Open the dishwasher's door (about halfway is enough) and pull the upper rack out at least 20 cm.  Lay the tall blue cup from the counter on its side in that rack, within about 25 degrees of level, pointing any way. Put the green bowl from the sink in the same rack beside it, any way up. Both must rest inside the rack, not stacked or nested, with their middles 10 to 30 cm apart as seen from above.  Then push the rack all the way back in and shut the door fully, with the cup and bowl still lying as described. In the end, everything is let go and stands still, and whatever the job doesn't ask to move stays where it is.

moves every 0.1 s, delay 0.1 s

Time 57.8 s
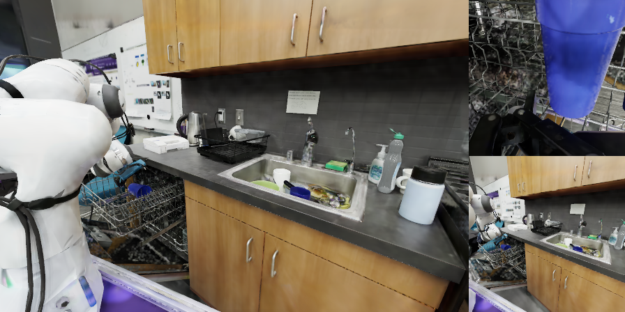C516 R352622512506590543446539426088e388501397

R492429453497501499500
R498430451496500499500
R503430450495499499500
R514432449492497499460
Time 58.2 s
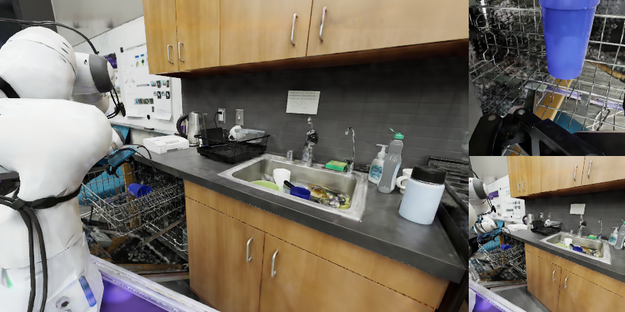C516 R347599504506591542445538426088e388480390

R522434447489495499460
R531437447487492499460
R537439448485490500466
R539441449485488500475
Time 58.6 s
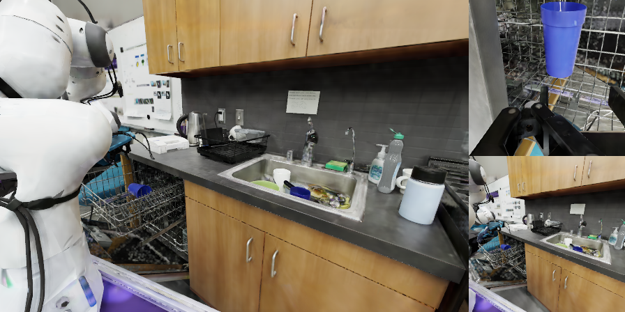C516 R354581494507594533447531421056e395464382

R539442449485488500485
R537442450486488500495
R536442451486488500500
R535442453487488501500
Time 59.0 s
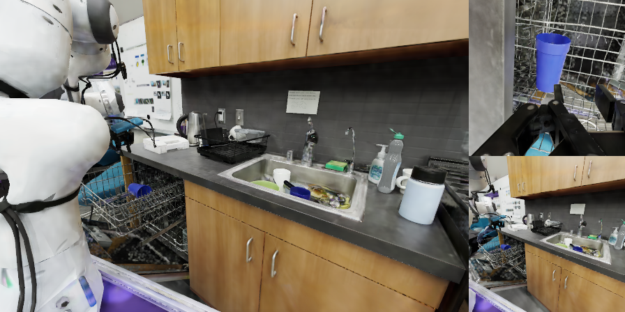C516 R364567485506598520453520414040e404453374

R535442455487488501500
R525458465492490501500
R513475476496492501500
R503491484499494501500
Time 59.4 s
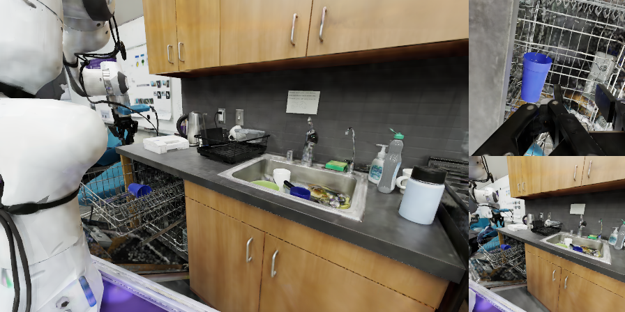C516 R374552476504600509460510409041e409446364

R499499488499496501500
R498501491500496501500
R499499494500497501500
R500497496
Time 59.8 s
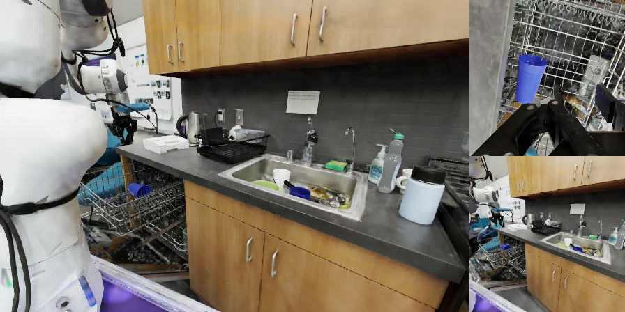C516 R374552473504600507463508408041e409444362

R501496498
R501496499
R500498500
hold
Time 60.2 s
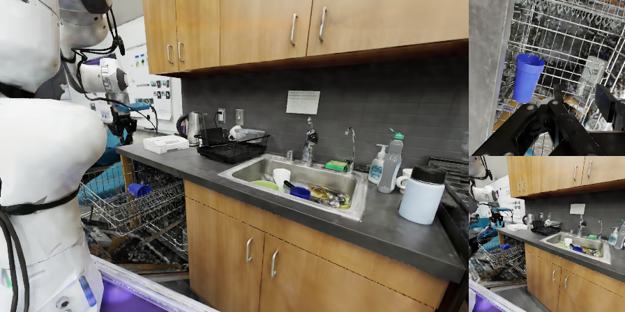C516 R375550472504600507464508407041e410444361

R499501502
R499501502
R499501502
R499501502
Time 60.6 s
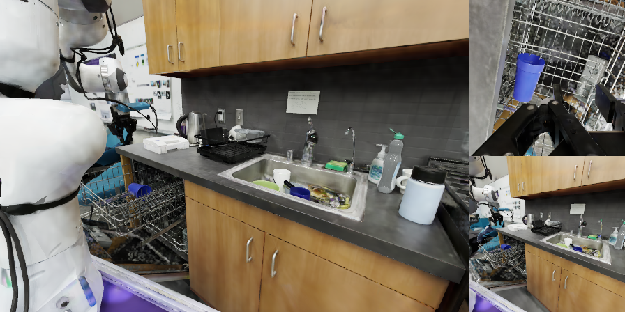C516 R374550472503600508464508407041e410444360

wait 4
R505502503e501501502
R521504506e505501503
R545508511e510502505
R574512515499499500500e517503507
R602516516498499500500e523503508
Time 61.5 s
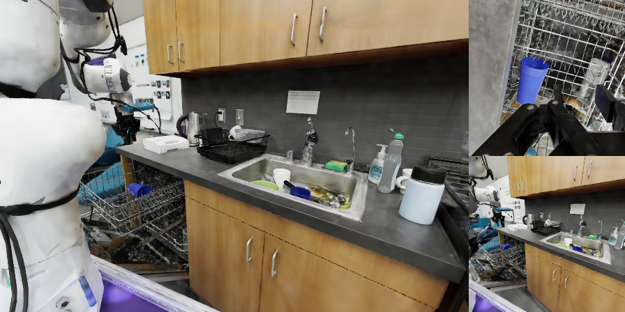C516 R381551474504600508463509407041e412444361

R624520513e529504509
R640522505498499501500e533505508
R600517501e524504506
R605518492e526504504
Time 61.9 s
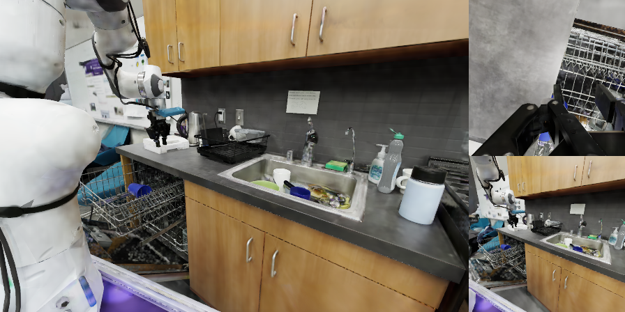C516 R424557476503600506462507408041e421444362

R614518482499498501500e528504501
R637521468e534504498
R606516473e527504499
R609517463e529504497
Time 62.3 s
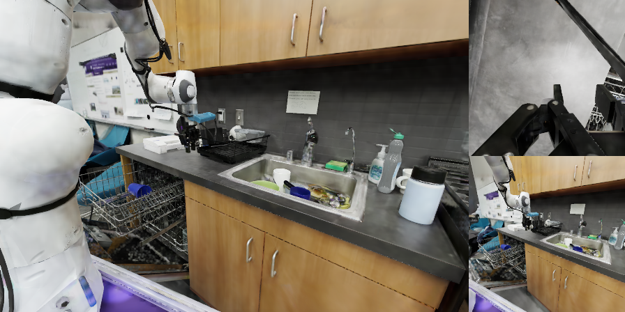C516 R456561471503600505463506407041e429445362

R605517454e529504495
R614519441e531504491
R616519430e532504489
R605518429e530505489
